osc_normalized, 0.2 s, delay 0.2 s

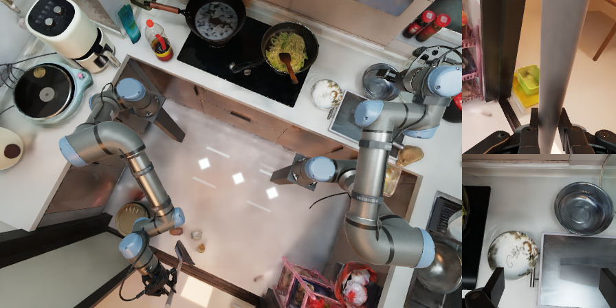R 376 -546 1246, 51 1 -86, 1 -100 0, 88. L -736 -87 1036, -55 -64 -53, -83 51 23, 21. Camera -243 -147 2030, 14 6 -99, 40 -92 0

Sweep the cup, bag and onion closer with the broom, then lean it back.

[0.000, 0.000, 0.000, 0.000, 0.000, 0.000, -1.00, -0.008, -0.001, -0.068, 0.000, 0.000, 0.000, 1.00]
